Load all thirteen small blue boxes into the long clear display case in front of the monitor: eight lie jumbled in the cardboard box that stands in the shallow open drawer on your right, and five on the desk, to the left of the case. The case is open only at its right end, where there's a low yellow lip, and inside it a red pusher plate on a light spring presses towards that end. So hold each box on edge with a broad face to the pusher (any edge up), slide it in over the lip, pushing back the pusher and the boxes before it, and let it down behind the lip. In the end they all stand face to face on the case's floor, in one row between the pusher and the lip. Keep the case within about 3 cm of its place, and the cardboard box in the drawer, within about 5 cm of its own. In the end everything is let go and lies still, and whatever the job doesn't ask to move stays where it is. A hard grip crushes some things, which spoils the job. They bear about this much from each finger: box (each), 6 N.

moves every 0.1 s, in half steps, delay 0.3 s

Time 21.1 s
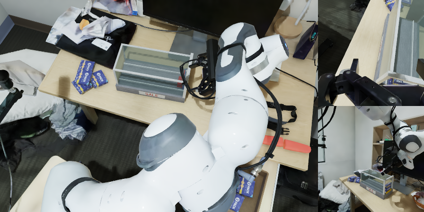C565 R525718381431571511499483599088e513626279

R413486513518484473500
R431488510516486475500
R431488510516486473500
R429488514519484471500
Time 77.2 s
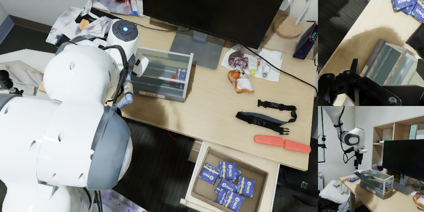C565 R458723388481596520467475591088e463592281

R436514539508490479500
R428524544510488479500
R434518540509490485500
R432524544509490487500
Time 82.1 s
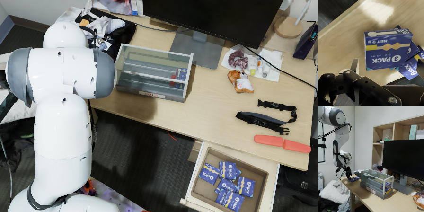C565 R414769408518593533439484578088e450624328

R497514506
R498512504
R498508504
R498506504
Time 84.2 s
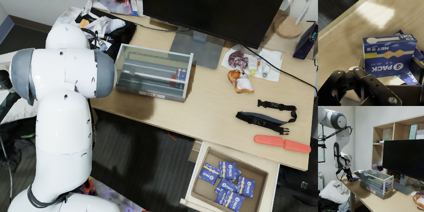C565 R414774410518593533439484578070e449627330

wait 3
R500486500
R500470500
R500450500
R500430498
R503436494
R509450487
R514468477
R516480475494498497500
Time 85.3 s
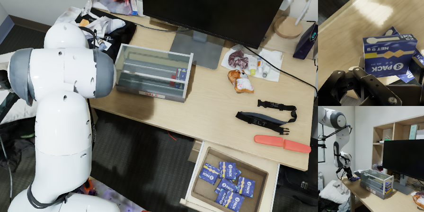C565 R412769412517592534440482578070e449626329

R512484479
R509488489
R505492494
hold
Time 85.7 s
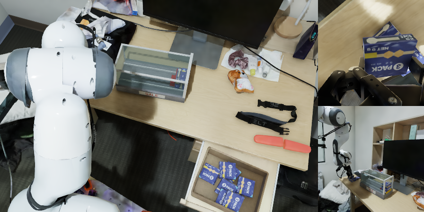C565 R414766410518593533439484578070e450622327

R496500502
R496502504
R497502506
R497502506
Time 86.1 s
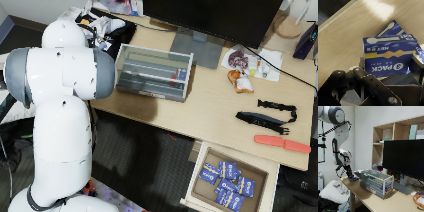C565 R414764409518593533439485577070e451621326

R497502506
R497502506
R497502506
R497502506
R498502504
R498504504
R498504502
R498504502
R511478493
R525452484500502502500
R547414470499506512500
R568382454498510522500
R588364439497514532500
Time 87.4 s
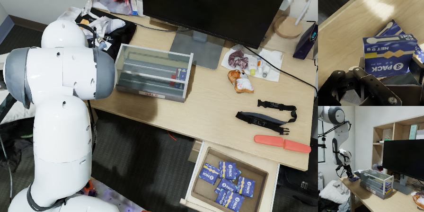C565 R414764410518593533439484578070e452620325

R573394444498510524500
R578396436500510524500
R576402432497512530500
R582396431497514534500
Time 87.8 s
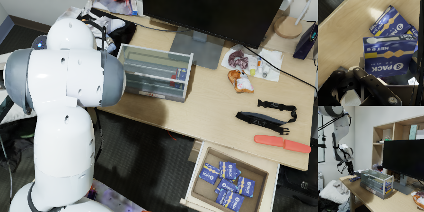C565 R422750408510595530446480582070e458611317

R575418444502510524500
R585430449504510518500
R564452455503508514500
R566450460503510516500
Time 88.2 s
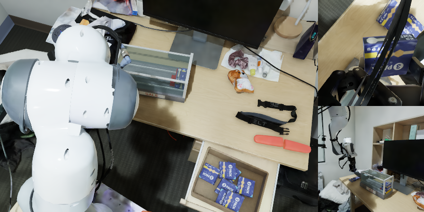C565 R434735401494596526457474587070e465601301

R563456469505510512500
R577458469503510514500
R587464467501512514500
R593464468498512518500
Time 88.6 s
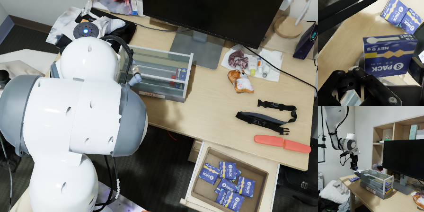C565 R443727396485595526464470589070e470596289

R570472480501510516500e563508441
R567472486502510520500
R567470488502510524500
R577468487502512526500
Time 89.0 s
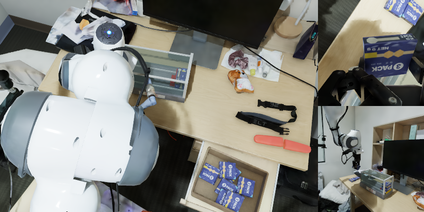C565 R454723391482595525471470591070e474595281

R563468493502510522500
R568466498504510524500
R572466498504512526500
R585466497502514526500
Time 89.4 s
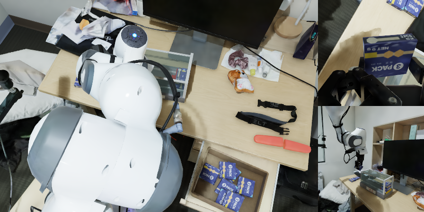C565 R466721387473593525479469593070e485598273

R572470500502510522500
R578474501502510522500e564544453
R584480499502512524500
R597482498502514526500
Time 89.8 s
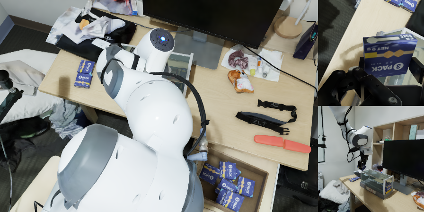C565 R475719385466590525487468594070e492602267

R580484499502512520500
R584486499502512522500
R586488499502514522500
R600490499500514524500
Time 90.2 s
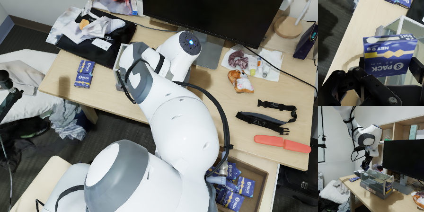C565 R486717384458587526494469595070e500607261

R584492499500512520500
R588494500500512520500
R592496502500514522500
R602498501500514524500
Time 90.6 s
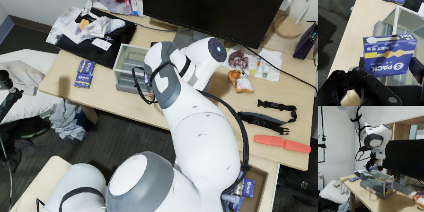C565 R497716382450582528503469595070e506612258

R586500503500512520500
R588504506500512520500
R592508506498514522500
R602512507498514524500
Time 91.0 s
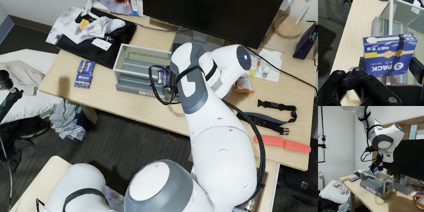C565 R510715381443576531512471595070e511619256

R588510508498512518500
R590518508498512520500
R592524508498514522500
R604530509496516524500
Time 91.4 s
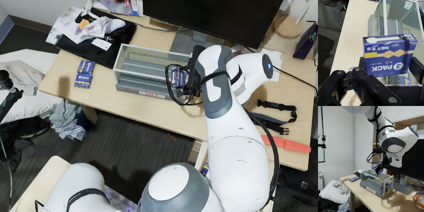C565 R521716381437570533520473594070e516626256

R586528507496514518500
R583540511496514520500
R581552515496514522500
R587562520494516526500
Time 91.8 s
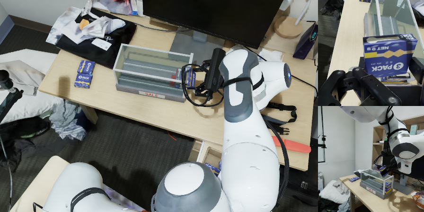C565 R532719381432564536527476593070e521635259

R571554516494514520500
R562564523494514522500
R554574529492516521500
R555586533490518525500
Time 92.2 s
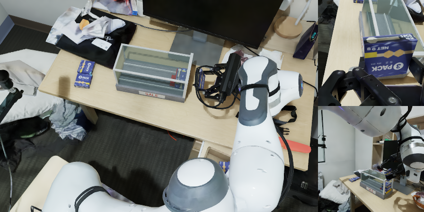C565 R541725383427557539534480592070e524645264

R546572526490516519500
R541574536490516521500
R536576543490516523500
R538582551490518525500
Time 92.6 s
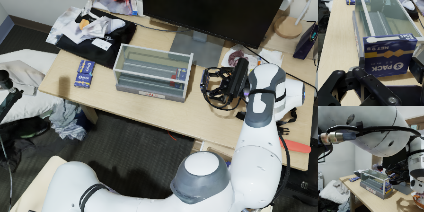C565 R545733386424550542539483591070e526656270

R533570541490514519500
R520572548488516519500
R510570549488520519500
R506566551488520519500
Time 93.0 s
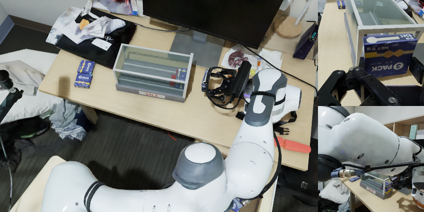C565 R548743394421541545545489589070e526670280

R504560543488518517500e466562563
R499550532489514513500e474540550
R496542520489508507500
R493532509490504503500
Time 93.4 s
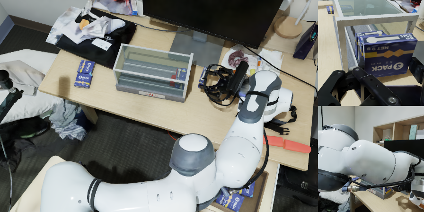C565 R545750403421534550552494586070e522680289

R496526502490502501500
R498526496490504501500
R501528494490504499500
R498530496490504499500e497490508
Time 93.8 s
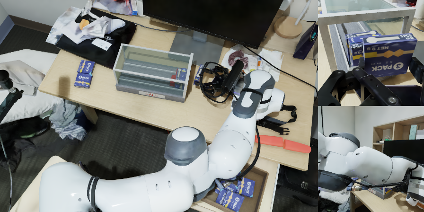C565 R542753407420532551553497585070e520683294

R496530498490504499500e497488510
R496532498490502497500
R503526494490502495500
R511520491491502493500
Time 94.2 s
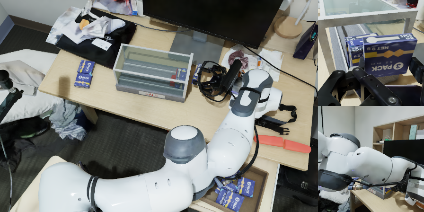C565 R540753408419530551553498585070e519683294

R517518487491504493500
R519520486489504493500
R519520486489504493500
R517520485491504493500
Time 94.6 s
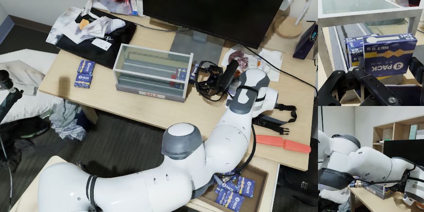C565 R538754410419529551553499585070e518683296

R513516489490504495500
R507510493494502497500
R500504496
hold
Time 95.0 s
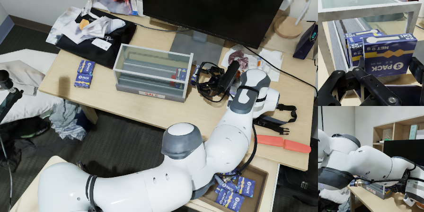C565 R540756408420532551553499585070e519683296

hold
hold
hold
hold
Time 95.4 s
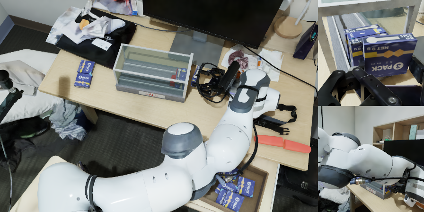C565 R540757408421534551554500584070e519682295

hold
hold
R479502506500494500500
R461506509500488500500
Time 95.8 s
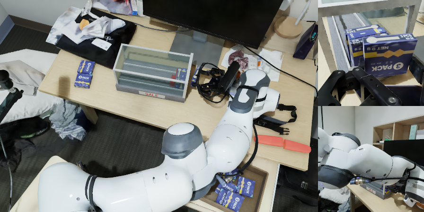C565 R540757408421534551554501584070e519682295

R461506509500488500500
R455504510500484498500
R457504506500484498500
R460504501500482498500
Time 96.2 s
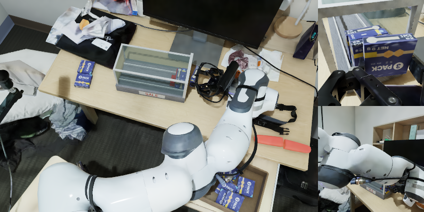C565 R537758409419533549552501585070e519682296

R464504495500482498500e481504531
R469506491500482498500
R475504492502484496500
R476502494502484496500
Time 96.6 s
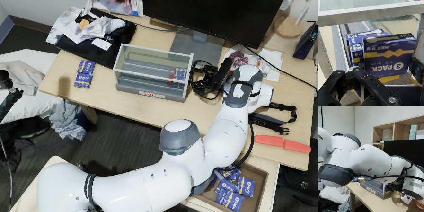C565 R532757410417533546549502587070e518682298

R476500494504484496500
R477500492504484498500
R483500492504486498500
R489500493502488498500
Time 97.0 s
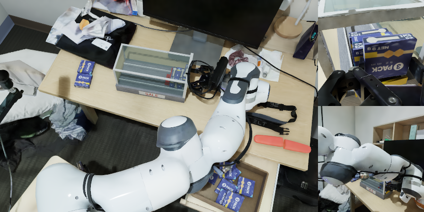C565 R529758410415533541545503589070e517681300

R494502495502490496500
R496502496504492496500
R496504496504492498500
R494504495504492498500
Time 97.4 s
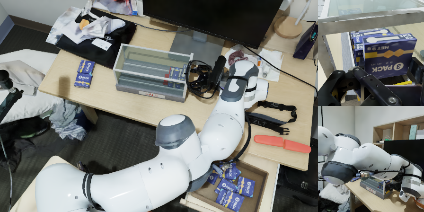C565 R527758410414533539542502591070e516681301

R496504498502494498500e489506515
R498506502
R500506502
hold
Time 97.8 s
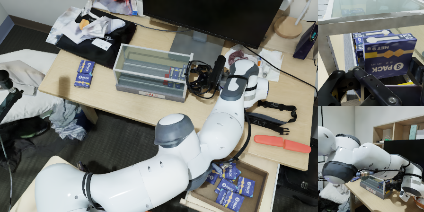C565 R526757409413534536539501592070e515682302

hold
hold
hold
hold
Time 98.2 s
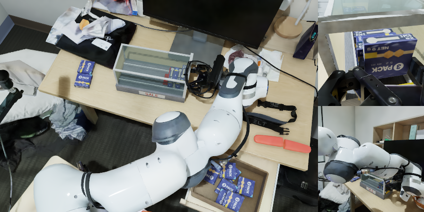C565 R526758409413535535538501593070e514682304

hold
hold
R502506498
R504514498500504500500
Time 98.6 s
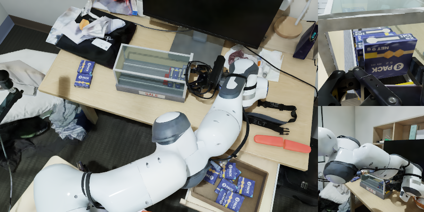C565 R526758409413534536539501592070e514683304

R506518499e500504498
R506522499
R506522497500504498500
R506522497e500502498
R504518498
R504514500
